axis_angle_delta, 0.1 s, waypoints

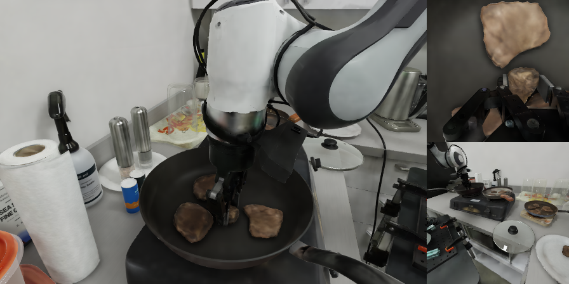R 452 370 150, 1 0 -100, -22 98 0, 45. Camera 257 649 481, 56 -68 -48, -77 -64 1

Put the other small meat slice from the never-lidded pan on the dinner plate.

position: -0.2 -0.3 4.4; rotation: -0.21 0.90 -0.38 0.8; gripper: 0.6
